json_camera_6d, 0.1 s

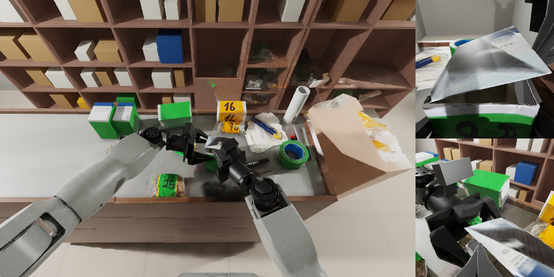R 22 43 657, -58 -48 66, 80 -50 34, 0. L 12 40 727, 98 19 3, -14 80 -58, 72. Base. Camera 719, 0 -56 -83
{"right": {"position": [0.022, 0.043, 0.657], "rotation": [-0.164, -0.722, -0.672, 0.801, -0.495, 0.337], "gripper": 0.000}, "left": {"position": [0.012, 0.040, 0.727], "rotation": [0.137, -0.564, -0.814, -0.135, 0.804, -0.580], "gripper": 0.072}, "base": [0.000, 0.000, 0.000]}

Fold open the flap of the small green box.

{"right": {"position": [0.021, 0.030, 0.649], "rotation": [-0.161, -0.716, -0.679, 0.798, -0.499, 0.337], "gripper": 0.000}, "left": {"position": [0.012, 0.041, 0.727], "rotation": [0.139, -0.565, -0.813, -0.137, 0.802, -0.581], "gripper": 0.068}, "base": [0.000, 0.000, 0.000]}
